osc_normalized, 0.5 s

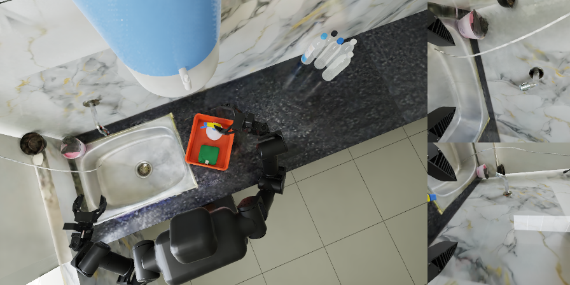R 487 -248 291, 64 76 -11, 77 -64 1, 94. L 365 435 169, 89 -38 -26, -39 -92 0, 94. Camera 209 -124 1290, 16 -7 -99, -36 -93 1

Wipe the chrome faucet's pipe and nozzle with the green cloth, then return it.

[-0.004, 0.540, -0.066, -0.219, 0.315, 0.253, -1.00, 0.000, 0.000, 0.000, 0.000, 0.000, 0.000, -1.00]
